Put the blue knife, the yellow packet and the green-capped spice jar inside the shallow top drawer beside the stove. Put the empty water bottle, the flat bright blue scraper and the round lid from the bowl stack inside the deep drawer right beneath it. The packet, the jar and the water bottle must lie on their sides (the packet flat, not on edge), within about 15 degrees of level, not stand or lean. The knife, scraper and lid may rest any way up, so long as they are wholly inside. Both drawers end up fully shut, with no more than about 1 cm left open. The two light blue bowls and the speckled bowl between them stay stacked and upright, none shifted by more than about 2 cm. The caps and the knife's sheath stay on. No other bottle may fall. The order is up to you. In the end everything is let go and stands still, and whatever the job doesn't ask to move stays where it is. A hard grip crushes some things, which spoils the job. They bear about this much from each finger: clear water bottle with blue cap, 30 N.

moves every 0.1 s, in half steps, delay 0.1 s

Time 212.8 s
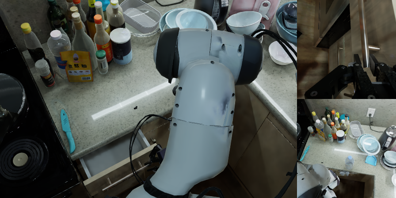C556 R492779360430572506458453578021e524616356

R521502461496498494500
R517502466496498494500
R517502468496498494500
R516502470496498494500
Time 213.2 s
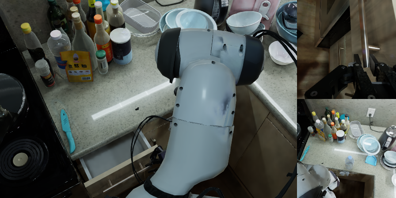C556 R493779358430572506458453578021e524616356

R516502470496498494500
R515502472496498494500
R513502477495498496500
R508502484495498496500
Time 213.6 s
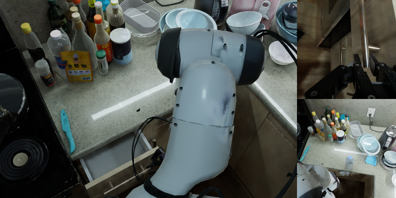C556 R494778356431572506458454578021e524615356

R506502490
R503502493
R501502496
hold
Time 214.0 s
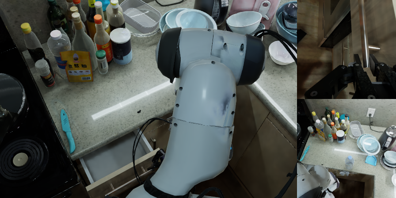C556 R495778355432573505458455578021e524615356

hold
hold
hold
hold
